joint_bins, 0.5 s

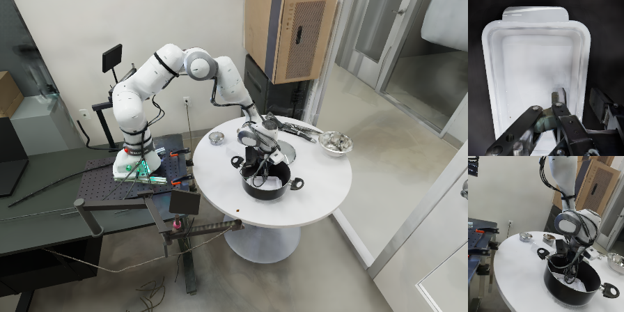R joints 8 52 -16 -109 33 158 -17, 579 -104 20, 0 0 -100, 25 97 0, 31. Camera 214 -983 1022, 17 72 -67, 97 -22 0

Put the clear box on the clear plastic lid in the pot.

145 92 108 109 117 108 136 97
